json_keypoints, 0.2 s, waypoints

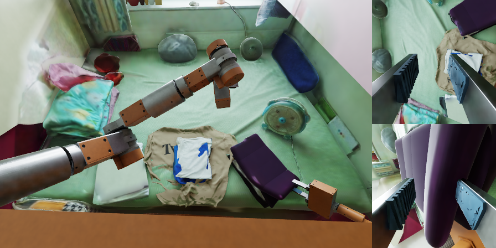R 378 -546 104, 66 57 -49, -44 -23 -87, 46. L 564 -116 562, 46 -21 -86, -89 -10 -45, 35. Base. Camera 61 0 1022, 61 2 -79, 3 -100 -1
{"right": {"points": [298.7, -614.8, 162.1, 392.4, -538.5, 132.4, 363.3, -553.6, 75.2]}, "left": {"points": [509.0, -90.8, 665.4, 540.2, -118.8, 549.7, 588.8, -113.4, 574.5]}, "base": [0.0, 0.0, 0.000]}

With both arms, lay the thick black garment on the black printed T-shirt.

{"right": {"points": [285.2, -627.9, 193.0, 378.9, -551.6, 163.4, 349.8, -566.7, 106.1]}, "left": {"points": [508.8, -90.8, 665.5, 539.9, -118.9, 549.8, 588.7, -113.6, 574.7]}}
